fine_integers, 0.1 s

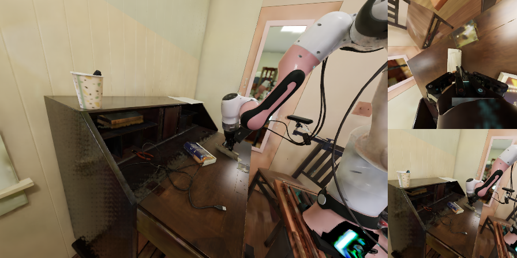R 388 -248 64, -20 -40 -89, 40 80 -45, 8. Camera 389 490 387, 32 -89 -32, -91 -38 17
38819,-24797,6409,-6881,-28752,6807,837

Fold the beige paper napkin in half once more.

38710,-24355,6298,-6853,-28723,6780,0
